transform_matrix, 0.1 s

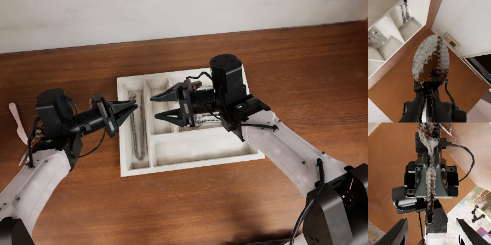R 389 43 221, 7 97 -22, -69 -12 -72, 43. L 423 111 178, 40 -88 -26, 70 11 71, 10. Camera 162 9 756, 32 -5 -95, -11 -99 1
right matrix: 0.723 -0.687 0.070 0.389 -0.204 -0.115 0.972 0.043 -0.660 -0.717 -0.223 0.221; gripper: 0.043
left matrix: 0.594 0.695 0.405 0.423 0.464 0.114 -0.878 0.111 -0.657 0.710 -0.255 0.178; gripper: 0.010

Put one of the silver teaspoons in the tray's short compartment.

right matrix: 0.723 -0.688 0.071 0.389 -0.206 -0.116 0.972 0.043 -0.660 -0.717 -0.226 0.221; gripper: 0.044
left matrix: 0.604 0.683 0.411 0.423 0.471 0.111 -0.875 0.112 -0.643 0.722 -0.255 0.181; gripper: 0.000
